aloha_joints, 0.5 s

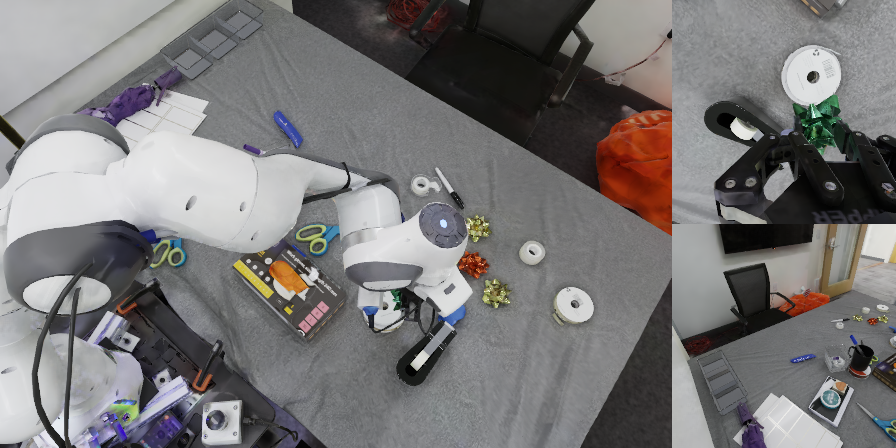R joints -19 27 -18 -110 14 136 10, 506 -363 151, 1 2 -100, 84 54 2, 36. Camera 193 -443 1052, 35 29 -89, 64 -77 0
[-0.335, 0.475, -0.313, -1.925, 0.242, 2.372, 0.177, 0.41]

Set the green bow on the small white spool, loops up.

[-0.312, 0.532, -0.293, -1.946, 0.232, 2.453, 0.224, 0.00]
